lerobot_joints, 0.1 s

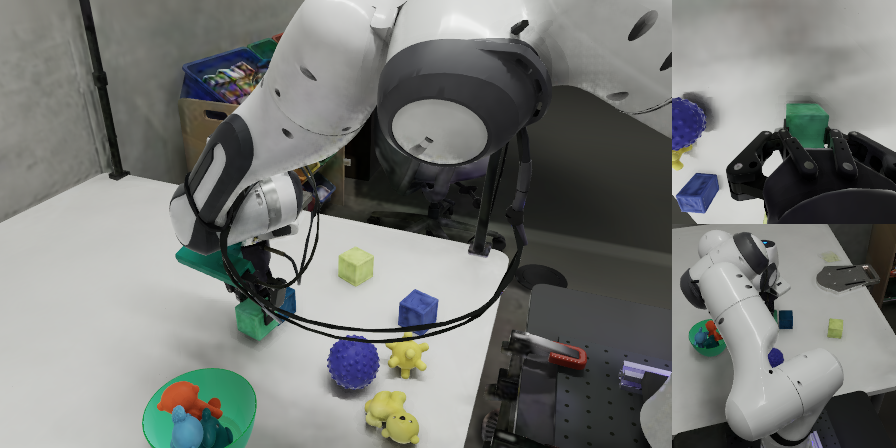R joints 20 64 -34 -90 45 137 70, 649 -121 47, -3 -2 -100, 97 -22 -3, 49. Camera 242 506 644, 33 -81 -49, -93 -38 0
{"j1.pos": 19.7, "j2.pos": 63.9, "j3.pos": -33.6, "j4.pos": -90.1, "j5.pos": 45.2, "j6.pos": 137.3, "j7.pos": 69.7, "grip.pos": 55}

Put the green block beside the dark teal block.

{"j1.pos": 17.4, "j2.pos": 65.2, "j3.pos": -31.9, "j4.pos": -88.4, "j5.pos": 47.0, "j6.pos": 139.0, "j7.pos": 68.1, "grip.pos": 10}
